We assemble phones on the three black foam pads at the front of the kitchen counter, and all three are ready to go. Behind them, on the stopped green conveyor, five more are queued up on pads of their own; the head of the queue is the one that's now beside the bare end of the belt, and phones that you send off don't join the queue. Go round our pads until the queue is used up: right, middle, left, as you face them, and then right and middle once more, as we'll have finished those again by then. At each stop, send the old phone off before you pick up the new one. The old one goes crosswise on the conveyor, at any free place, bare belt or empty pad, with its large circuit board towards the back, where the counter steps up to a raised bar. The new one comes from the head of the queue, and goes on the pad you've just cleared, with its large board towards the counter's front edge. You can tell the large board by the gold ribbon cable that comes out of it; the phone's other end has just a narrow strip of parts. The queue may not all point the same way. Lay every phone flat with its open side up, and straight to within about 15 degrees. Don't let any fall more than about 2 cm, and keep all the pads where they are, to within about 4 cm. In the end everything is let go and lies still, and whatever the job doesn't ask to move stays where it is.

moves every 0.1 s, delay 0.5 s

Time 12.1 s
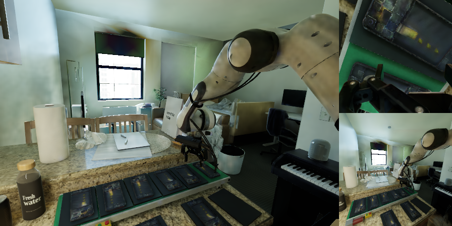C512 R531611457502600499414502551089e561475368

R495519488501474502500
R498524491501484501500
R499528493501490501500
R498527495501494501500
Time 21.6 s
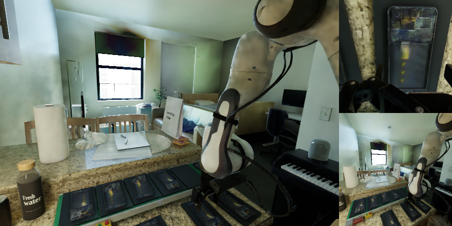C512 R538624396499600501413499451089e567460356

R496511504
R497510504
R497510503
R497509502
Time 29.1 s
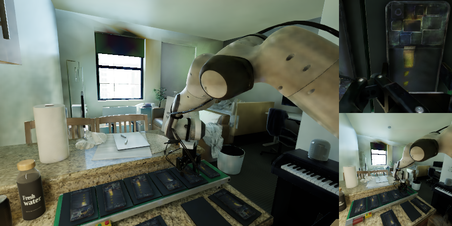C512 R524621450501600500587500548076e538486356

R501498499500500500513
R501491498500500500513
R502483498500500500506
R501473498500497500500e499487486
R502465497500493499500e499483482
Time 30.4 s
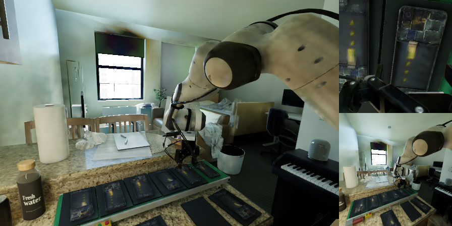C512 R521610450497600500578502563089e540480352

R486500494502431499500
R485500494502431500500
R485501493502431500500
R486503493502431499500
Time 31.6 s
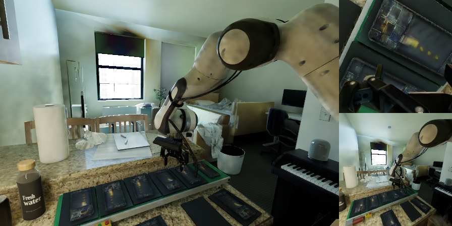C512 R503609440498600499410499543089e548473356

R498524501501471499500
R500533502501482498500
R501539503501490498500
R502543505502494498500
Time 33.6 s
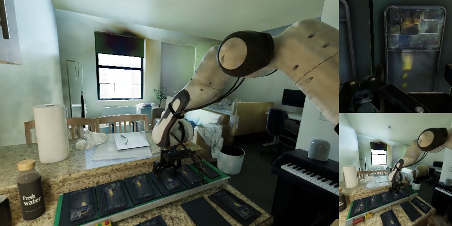C512 R496621436500600499414499449089e550480364

R501497497
R501497497
R501497497
R501498497
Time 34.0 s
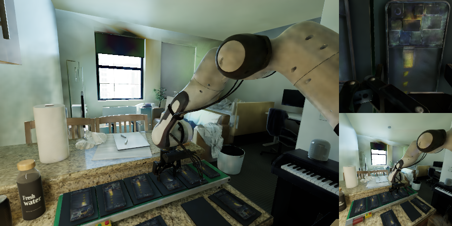C512 R496622438500600500414500448089e549481364

R502498497
R502498497
R502498497
R502499497
R502499497
R502500498
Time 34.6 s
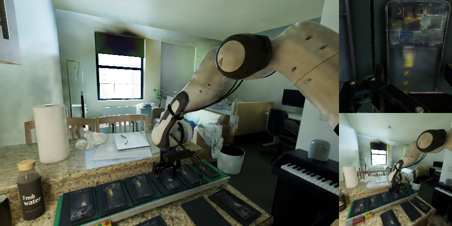C512 R496622438500600500414500448089e549481364

hold
hold
hold
hold
R499500500500500500474
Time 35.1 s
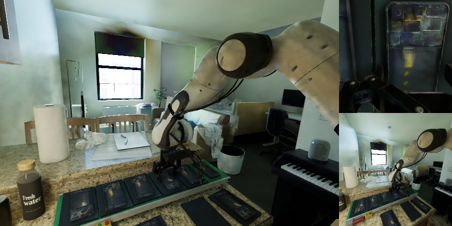C512 R496621437500600500414500448089e549480364

R499500500500500500474
R499500500500500500476
R499499500500500500486
R499491500500500500487
R499483500500500500487
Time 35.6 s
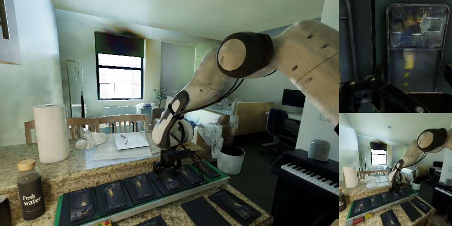C512 R497621437500600500414500448088e549480364

R503471497500500500487
R507462494
R519469481
R530478470500501500490
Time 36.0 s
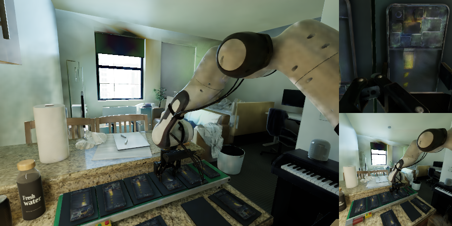C512 R497621437500600500414500448075e550479363

R547489454
R557495445501501500490
R564496438502501501490
R568494433502501502490
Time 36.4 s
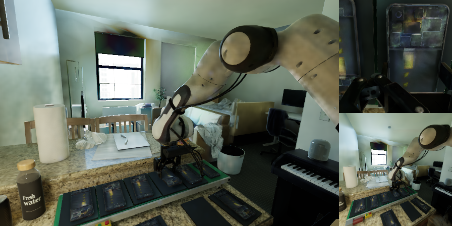C512 R497615437500600500414500448075e551476362

R566492434503501502490
R563490437503501503490
R552491449503501503490
R541494460503501503490
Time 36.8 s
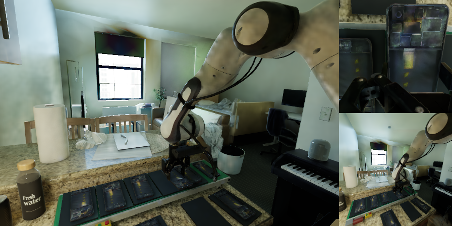C512 R509612425502600498413500450075e557466356

R525507477503500503490
R514521491503500503490
R504534501503500503490
R498544506502500503490
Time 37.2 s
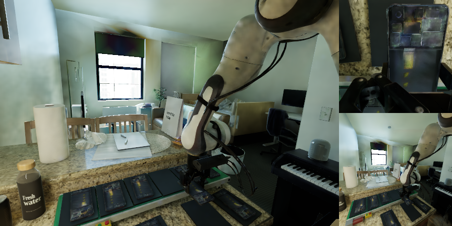C512 R529613405503600498412501452075e564457349

R496547509502500503490
R494546511
R492537514
R490529515
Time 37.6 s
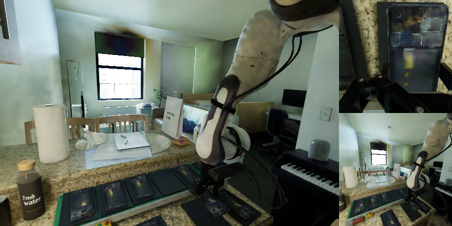C512 R539615395502600498412501452075e567454346

R489521514502500502490
R489515514502500503490
R490510513502500503490e499512513
R490507512502500503490
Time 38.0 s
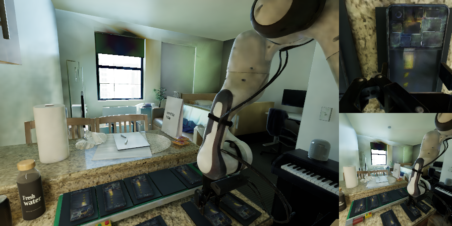C512 R541626393502600498412501452075e563460353

R491506512502500503490
R491505511502500503490
R491505511502500503490
R494505509
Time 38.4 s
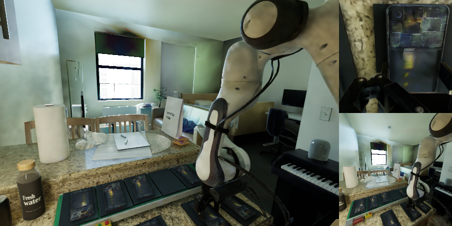C512 R540631394502600498412501452075e561465358

R496505506
R498503503
R499501501
hold
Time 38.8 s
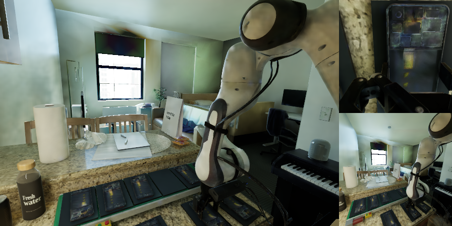C512 R539632395501600499412501452075e561466359

hold
R499499500500500500514
R499499500500500500514
R499491500500500500514
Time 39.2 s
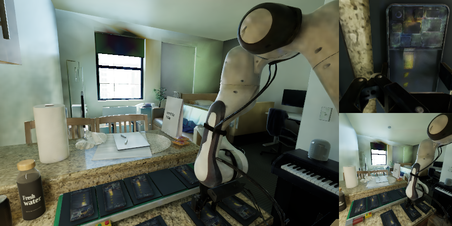C512 R538633397500600500412500452075e561467361

R500483499500500499506
R498471496
R496460492
R485464481499500499500
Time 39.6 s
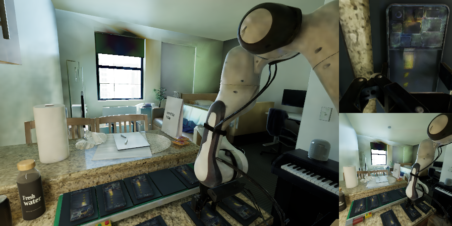C512 R538633397500600500412500452079e561467361

R475471470498500498500
R459481456498500498500
R447489447498501498500
R438493443498501498500
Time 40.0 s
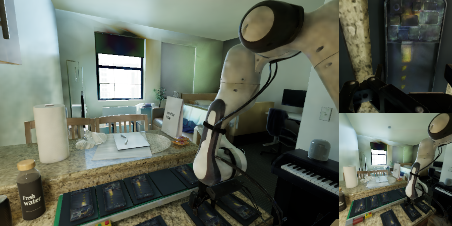C512 R536631399499600501413499452089e561466359

R434494443498501497500
R435494449498502497500
R438496455499502497500
R451502465499502497500
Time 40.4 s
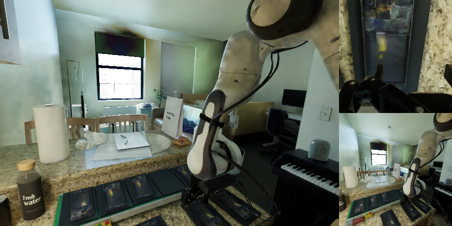C512 R525624393498600502414499448089e559461351

R462508474499503496500
R480519486499503496500
R492527494499504496500
R500530500500504496500
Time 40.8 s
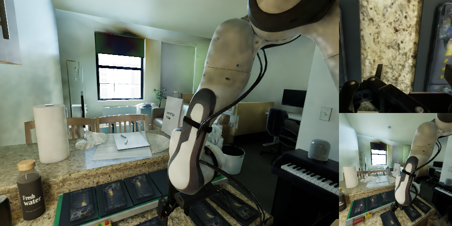C512 R503623375497600501416498445089e550461340

R502529501500504497500
R501523501500504498500e486517506
R500516501500504499500
R500509500500504499500
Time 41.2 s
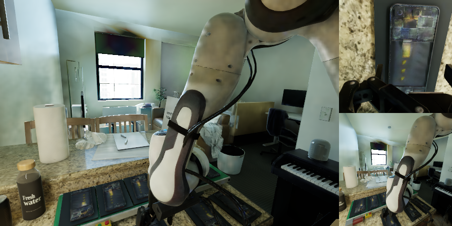C512 R490624366497600500417498444089e544464335

R500504500500503499500
R501501500500503499500
R501501499500503499500
R502501499500503499500
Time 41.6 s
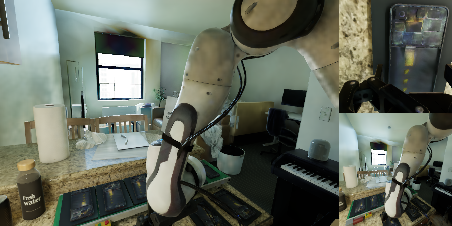C512 R491632366499600500417499445089e540469337

R502501499
R502501499
hold
hold
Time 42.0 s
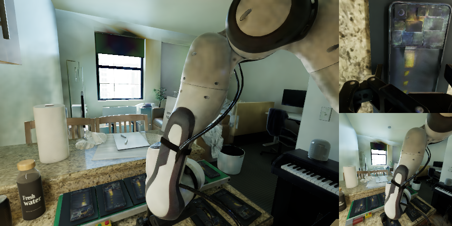C512 R490633367499600500416500445089e538471337

hold
hold
hold
R501499500500500500473
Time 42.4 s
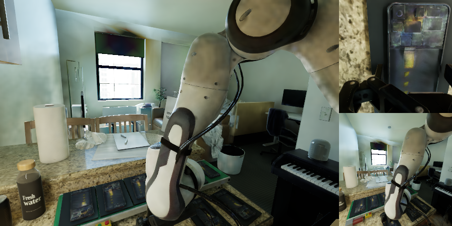C512 R490633367500600500415500447089e538471337

R501500500500500500473
R501499500500500500476
R501498500500500500485
R501490500500500500487
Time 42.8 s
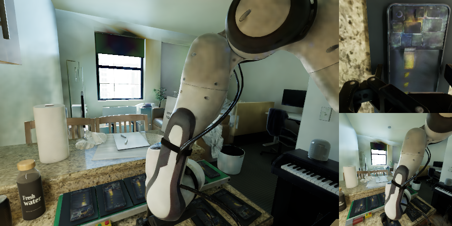C512 R491634366500600500415500447089e538471337

R501482500500500500487
R501459500500499500487
R502436500
R503428504500492500490
